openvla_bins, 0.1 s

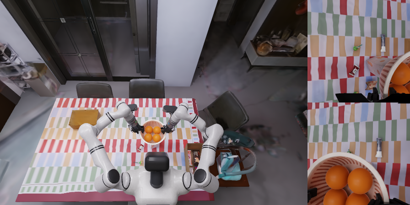R 76 219 1158, -26 54 80, 96 8 26, 5. L -97 209 1141, 24 55 80, 97 -14 -19, 30. Camera 1373, 1 -55 -84

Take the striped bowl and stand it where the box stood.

128 128 128 128 128 128 0 129 130 130 128 128 128 120
